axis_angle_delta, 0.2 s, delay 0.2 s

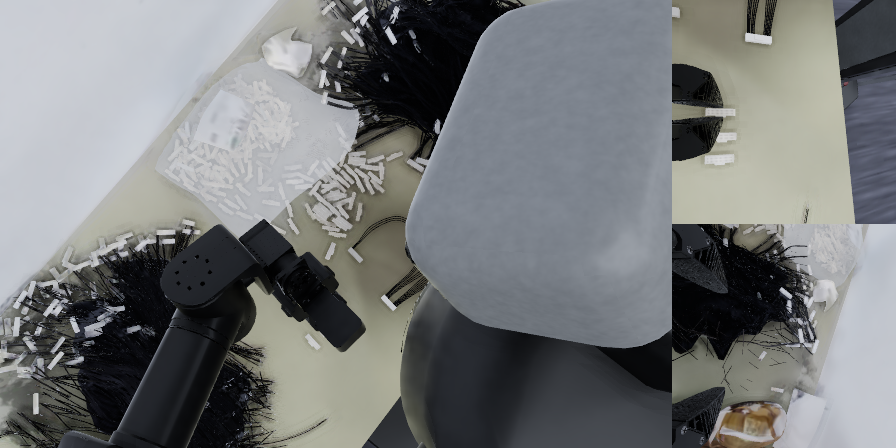R 264 -447 245, 52 20 -83, 37 -93 0, 92. L 153 115 14, -41 6 -91, 14 99 0, 7. Camera 145 116 937, 11 -13 -99, -78 -62 0

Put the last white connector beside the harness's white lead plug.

left position: 0.4 -0.4 1.7; rotation: 0.06 -0.09 -0.99 3.6; gripper: 2.1
